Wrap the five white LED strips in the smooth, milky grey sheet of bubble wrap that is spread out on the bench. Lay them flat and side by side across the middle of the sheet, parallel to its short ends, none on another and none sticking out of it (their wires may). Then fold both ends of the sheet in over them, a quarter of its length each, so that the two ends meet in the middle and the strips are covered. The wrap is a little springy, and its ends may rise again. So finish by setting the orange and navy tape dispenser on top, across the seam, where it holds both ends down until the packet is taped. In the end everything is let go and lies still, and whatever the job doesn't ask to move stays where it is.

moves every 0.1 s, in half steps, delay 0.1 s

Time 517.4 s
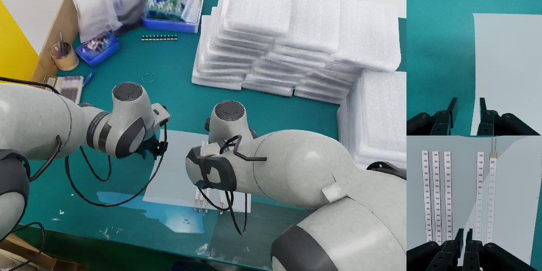C561 R512731344500600500599500489008e543585263 L454727355500600500599500489034e421578280

R500502502500500500514
R500498500500500500511
R502496500500500500511
hold
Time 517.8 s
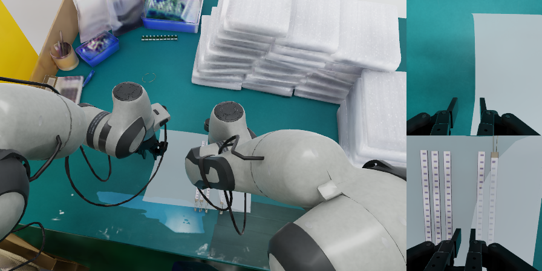C561 R512732344500600500599500489018e543586264 L454727355500600500599500489034e421578280

hold
hold
hold
hold
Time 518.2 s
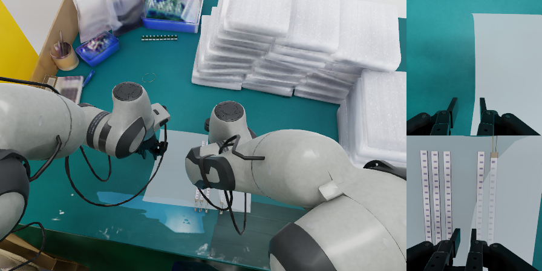C561 R512731344500600500599500489019e543586264 L454727355500600500599500489034e421578280

hold
hold
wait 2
R500484500 L496520501
R500466500 L492542501
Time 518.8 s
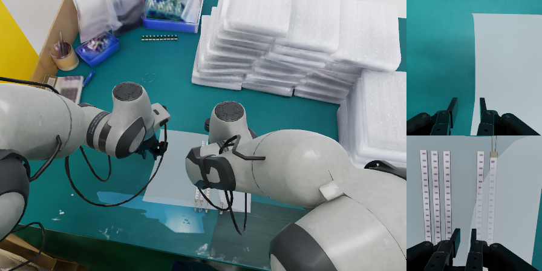C561 R512731344500600500599500489019e544585263 L454727355500600500599500489034e422579280

R509446494500504500500 L492548503
R517438491500508498500 L499538504
R536450482500516498540 L505516503
R545462476500520500540 L502510502
